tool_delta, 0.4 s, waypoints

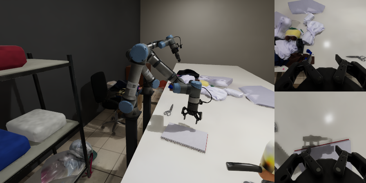R 415 602 944, -1 100 0, 75 1 -66, 88. L 507 245 1685, 45 88 -15, -34 1 -94, 88. Camera 665, 0 35 94, 100 0 0

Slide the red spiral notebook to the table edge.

R482572506500500559500
